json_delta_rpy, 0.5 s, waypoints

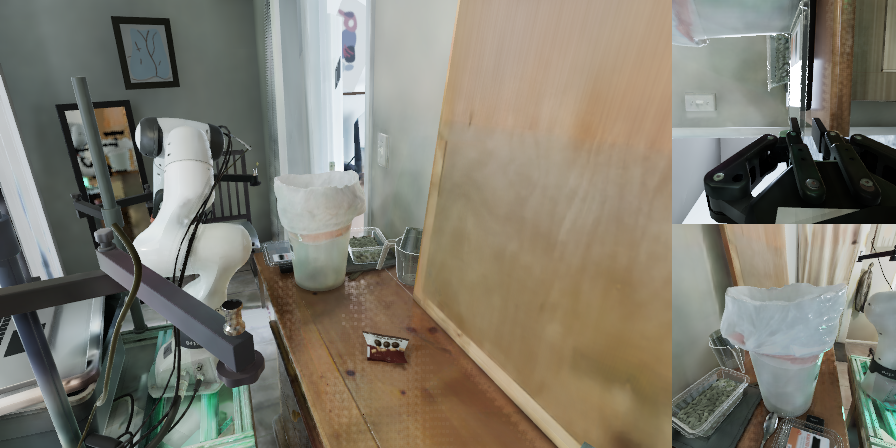R 153 444 30, 98 -19 -5, -5 1 -100, 19. Camera 77 -878 635, 26 89 -37, 96 -28 0

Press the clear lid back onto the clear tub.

{"arm": {"position": {"x": 13.5, "y": -1.2, "z": -1.0}, "rotation": {"roll": 0.2, "pitch": -0.2, "yaw": 0.6}}}
